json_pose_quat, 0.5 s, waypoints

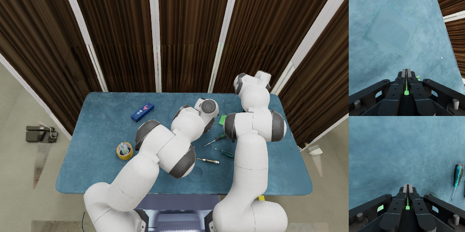R 573 -401 52, -46 24 -85, -78 36 52, 1. L 610 -212 88, 46 -23 -86, 72 -48 51, 2. Camera -91 20 1133, 55 0 -84, 1 -100 1
{"right": {"position": [0.573, -0.401, 0.052], "rotation": [0.137, 0.516, -0.813, -0.232], "gripper": 0.001}, "left": {"position": [0.610, -0.212, 0.088], "rotation": [0.216, 0.846, 0.464, 0.151], "gripper": 0.002}}

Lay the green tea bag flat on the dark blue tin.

{"right": {"position": [0.580, -0.402, 0.037], "rotation": [0.145, 0.515, -0.812, -0.232], "gripper": 0.000}, "left": {"position": [0.627, -0.251, 0.048], "rotation": [0.231, 0.813, 0.514, 0.147], "gripper": 0.000}}
